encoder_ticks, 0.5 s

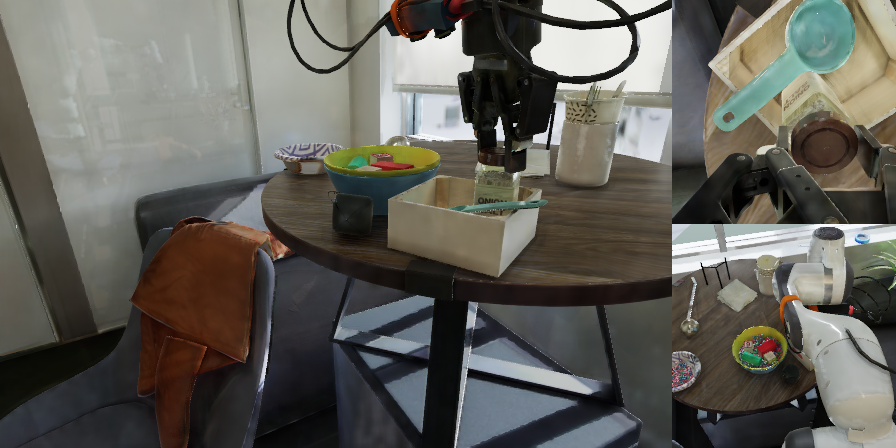R joints -44 28 4 -72 -2 107 2, 555 -479 102, 9 -8 -99, 65 76 0, 51. Camera 76 -607 215, 74 57 -37, 59 -80 -5
1546,2361,2099,1225,2028,3271,2073,51

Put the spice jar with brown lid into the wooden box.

1547,2365,2100,1291,2029,3205,2073,62
